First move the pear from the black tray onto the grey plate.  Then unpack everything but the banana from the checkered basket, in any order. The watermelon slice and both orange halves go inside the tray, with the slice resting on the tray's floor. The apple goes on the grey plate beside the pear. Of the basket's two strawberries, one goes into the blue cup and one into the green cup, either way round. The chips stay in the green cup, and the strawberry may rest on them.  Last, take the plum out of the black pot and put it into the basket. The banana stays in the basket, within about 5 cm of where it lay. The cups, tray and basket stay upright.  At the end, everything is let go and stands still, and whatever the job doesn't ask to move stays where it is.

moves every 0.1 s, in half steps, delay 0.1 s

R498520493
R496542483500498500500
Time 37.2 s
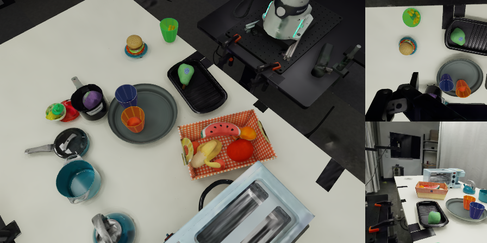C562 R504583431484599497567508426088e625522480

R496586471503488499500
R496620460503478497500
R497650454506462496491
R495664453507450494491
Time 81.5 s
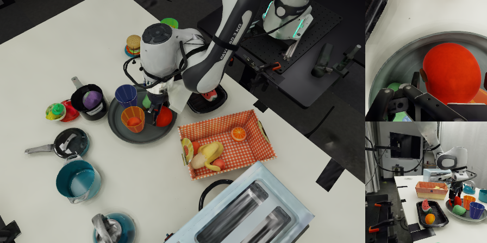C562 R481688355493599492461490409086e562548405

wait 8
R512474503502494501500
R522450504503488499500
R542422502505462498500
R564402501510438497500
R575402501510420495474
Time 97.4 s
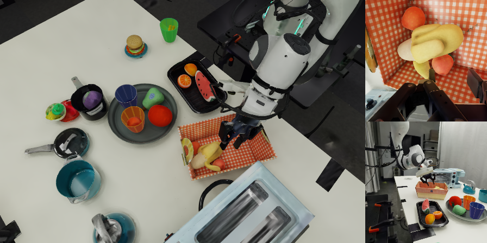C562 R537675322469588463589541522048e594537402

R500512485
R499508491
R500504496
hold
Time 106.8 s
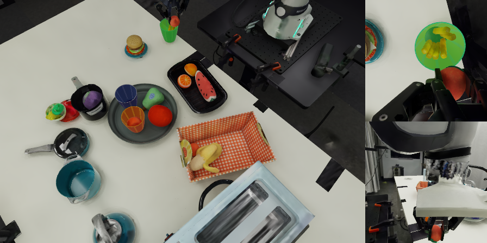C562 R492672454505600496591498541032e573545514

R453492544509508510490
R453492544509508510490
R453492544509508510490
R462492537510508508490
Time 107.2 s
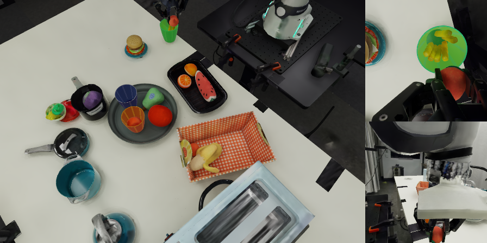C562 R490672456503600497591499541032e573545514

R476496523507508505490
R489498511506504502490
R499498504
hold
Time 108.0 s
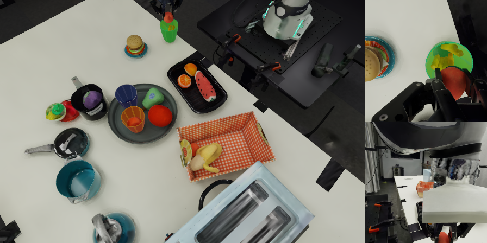C562 R485671459500600499592500538032e572545514

R504500501
R504500500
R504500500
R505500498
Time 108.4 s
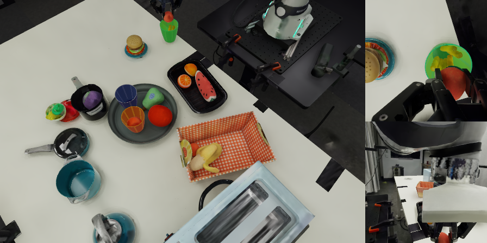C562 R485671460500600500592500538032e572544513

R505500498
R503518499
R500534500
R497548501
R493554497
R488548493495502502490
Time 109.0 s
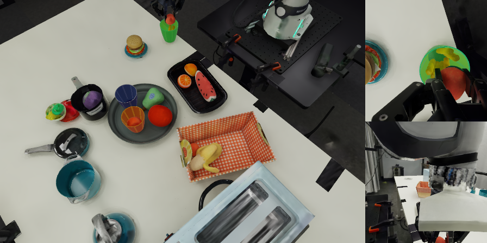C562 R487675461502600502592498539032e570545513

R485544490494502504490
R485534490492502503490
R485528488492502503490
R485520488492502503490
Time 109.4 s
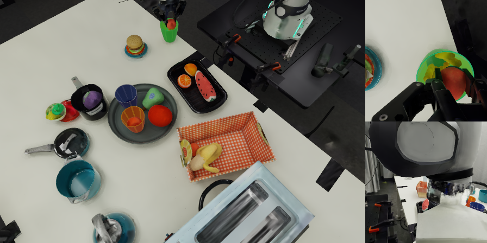C562 R488681462502600503592497539032e567547513

R484512487492502503490
R484508487492502503490
R483506489492500503490
R485506490492500503490
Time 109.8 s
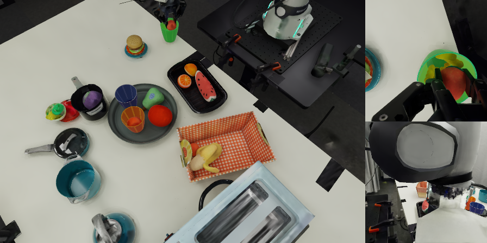C562 R488683461502600503592498538032e566548514

R485506490492500503490
R488506491495500502490
R492504493
R496502494
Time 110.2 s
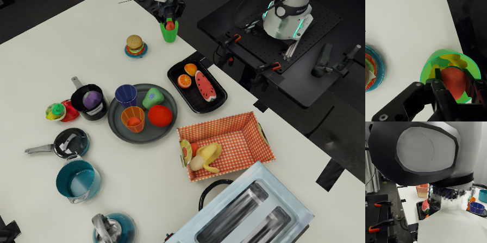C562 R486683461500600501592499538032e566549514

R497500497
hold
hold
hold
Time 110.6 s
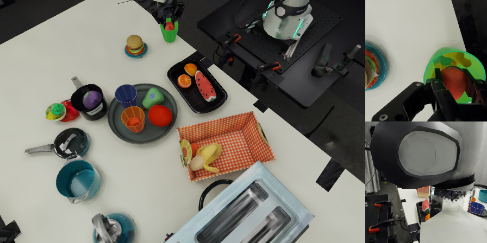C562 R485683460500600499592500538032e566551515

hold
R503498503
R503498503
R503498503
R503498503
R503498503
R503498503500500500514
R503498503500500500510
R503498503500500500510
R503498503
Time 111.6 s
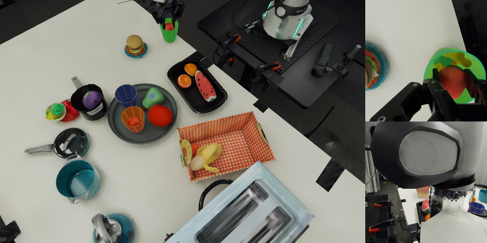C562 R485683460500600499592500538041e566551515

hold
hold
hold
hold
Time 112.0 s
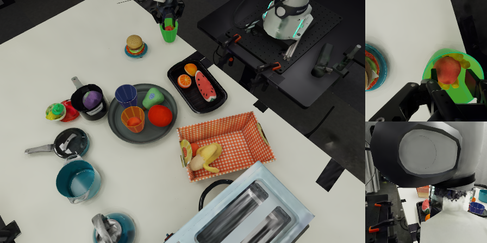C562 R485683460500600500592500538043e566550515

hold
hold
hold
hold
hold
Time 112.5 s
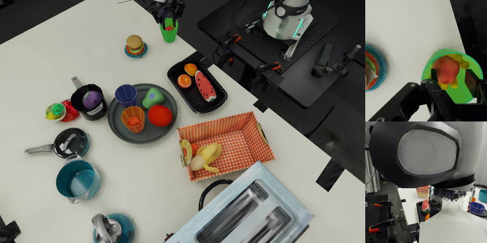C562 R486683460500600500592500538043e566550515

hold
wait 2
R503474499500500500494
R507448498500500500494
R509404499
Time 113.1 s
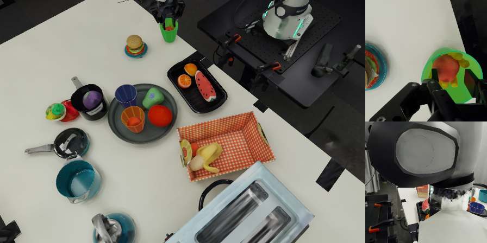C562 R486682460499600499593501538039e567549515

R510370506
R519350497505498498510
R524342483507496498510
R538360446506492502507
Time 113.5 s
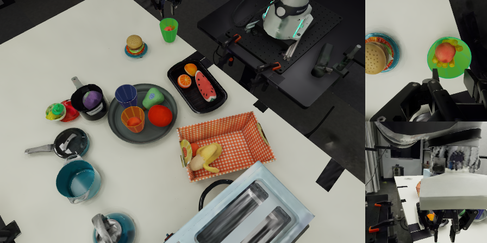C562 R485663458498600497593503537043e577543514

R548378416503490503500
R556410384500486506500
R556430367496486509500
R555452354495486513500
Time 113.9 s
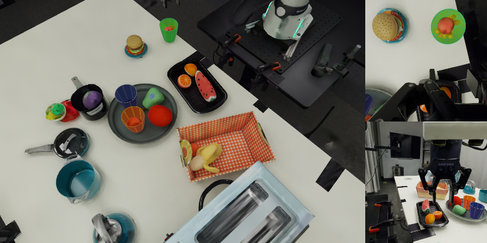C562 R491645444494600498589506544047e586536510

R553464347494488515500
R548478338492488516500
R544488333491488518500
R538498330492488520500
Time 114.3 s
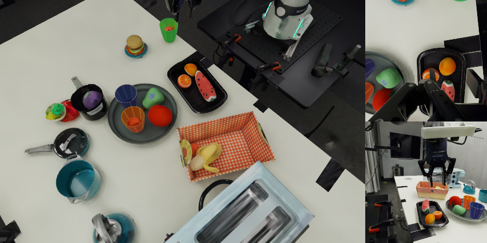C562 R501641421488599494584513552047e584533506

R536504331496488522500
R531512332498488523500
R527516332499486525500
R523524331499486525500e477438311
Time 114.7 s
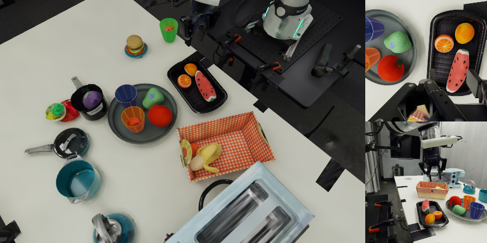C562 R511644396481598489578522559047e577528493

R518530333498488527500e500440279
R508534331500488528500
R502536340502490527500
R484518371502494527500
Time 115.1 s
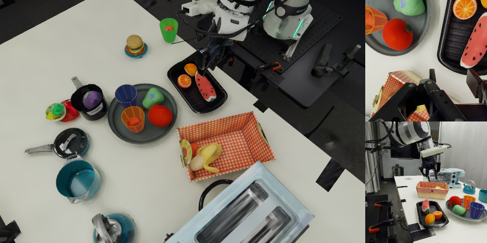C562 R520652373476596485571528565047e576520467

R473504378501492530500
R467500397501492530500
R479520378502488529500
R491548359502486527500
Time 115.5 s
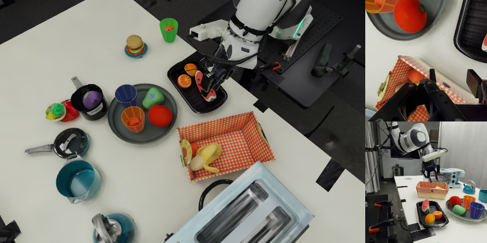C562 R521656358468593484567534566047e591520435

R498570340502486522500
R491584346500488517500
R484586354499490514500
R475570383496494509500
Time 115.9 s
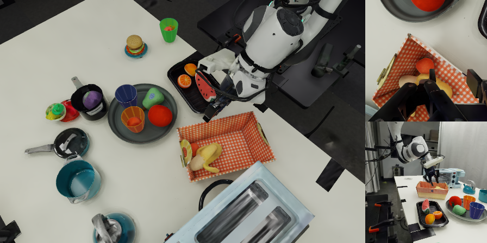C562 R522666344461591485560538570047e599529413

R473550404493496506500
R483524427493498502500
R492496439491498501500
R501474442491500501500
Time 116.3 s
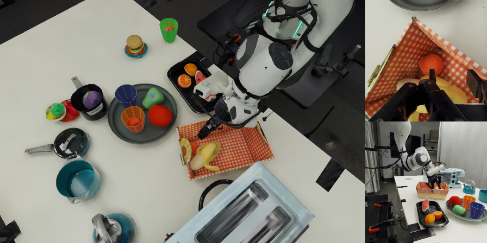C562 R518681336458589486557538573047e598541398

R508470445492498499500
R511470449492498499500
R511470451492500499500
R509474461494500500500
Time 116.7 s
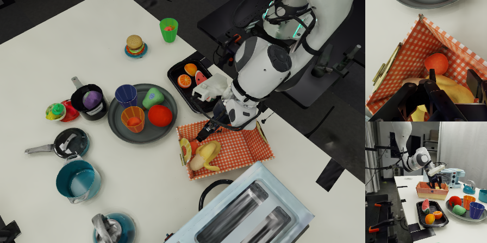C562 R518680333457589484556540573047e597542397

R508478473
R507486488
R507490498
R507494503
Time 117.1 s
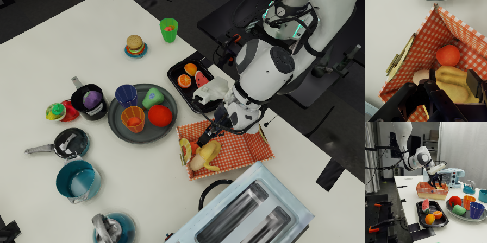C562 R518678328457588482556542572047e597542397

R509494506
R507496505
R505498504
R502500507
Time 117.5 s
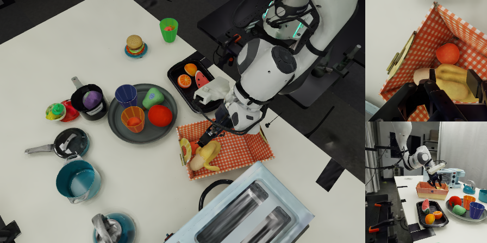C562 R518677328458589482556541571047e597542398

R500500506
R500500506
R500500506
R500498504
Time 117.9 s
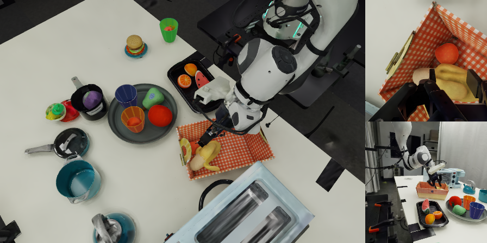C562 R519677328458589482557541572047e597541398

hold
hold
hold
hold
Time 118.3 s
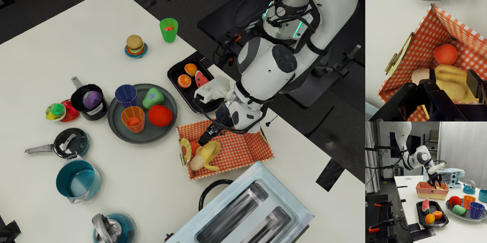C562 R519677329458589483557541572047e597541398

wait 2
R486520497501498498500
R474538494502496494500
R462562492503494493500
R448578486503492493500
R444580478503492497500
R449580471502492501500
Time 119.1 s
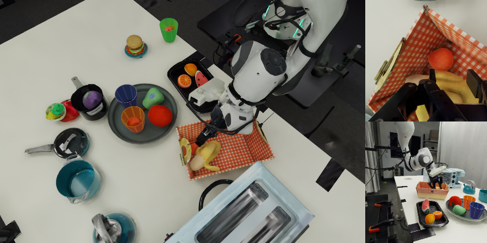C562 R516683331462591484559537572047e591543397

R462570470499492502500
R473562470499492502500
R480546475499492502500
R482532480499492502500
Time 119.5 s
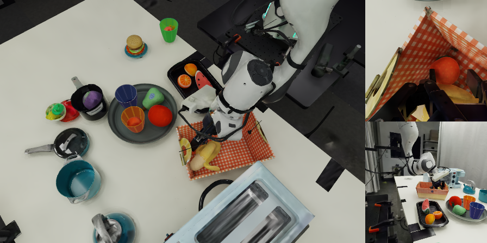C562 R512690329462591484558537572047e586549393

R485522483499494502500
R487520484499494502500
R487518484499494502500
R488518487499494502500
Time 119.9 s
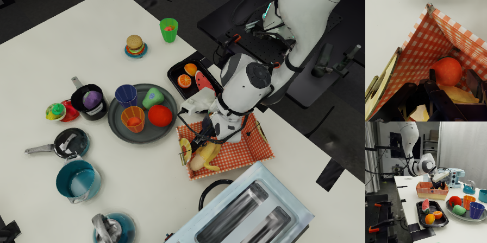C562 R512692329462591484558537573047e586551392

R489518489
R490514492
R493508495
R497502497
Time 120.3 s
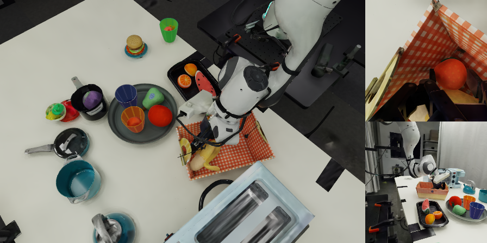C562 R510694327461591483556538574047e584553391

hold
R502496501
R502496501
R502496501
R502496501
R502496501
R502496501
R502496501
R502496501
R502496501501500498460
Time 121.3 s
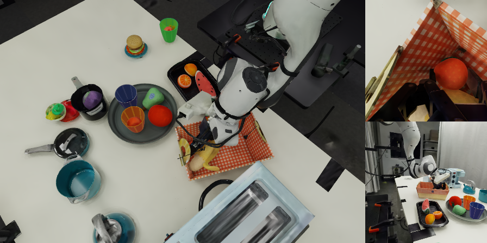C562 R510694327461591483555538574047e584554391

R502496501501500498460
R501498503501500498460
R503498503501500498466
R502500505501500498468
